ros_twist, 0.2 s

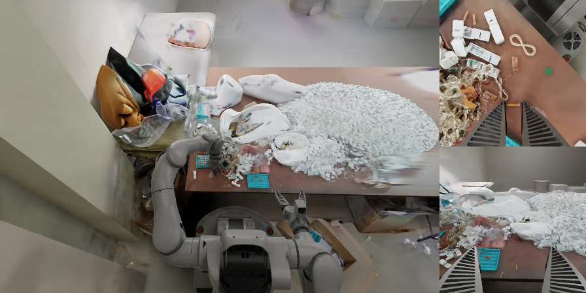R 349 -260 198, 92 0 -39, 0 -100 -1, 119. L 552 116 15, 0 0 -100, -69 72 0, 27. Camera -131 50 1296, 57 3 -82, 2 -100 -3

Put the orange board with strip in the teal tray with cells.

right_twist: {linear: {x: 0.000, y: 0.000, z: 0.000}, angular: {x: 0.00, y: 0.00, z: 0.00}}
right_gripper: {position: 0.119}
left_twist: {linear: {x: -0.004, y: -0.004, z: 0.006}, angular: {x: 0.00, y: 0.01, z: -0.01}}
left_gripper: {position: 0.027}
